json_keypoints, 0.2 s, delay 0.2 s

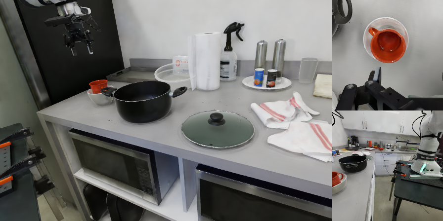R 518 356 248, 3 -4 -100, -61 79 -5, 88. Camera 265 -673 385, 50 75 -43, 80 -59 -10
{"arm": {"points": [514.4, 361.1, 368.3, 550.8, 313.2, 251.3, 485.0, 398.7, 245.6]}}

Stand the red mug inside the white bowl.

{"done": true}
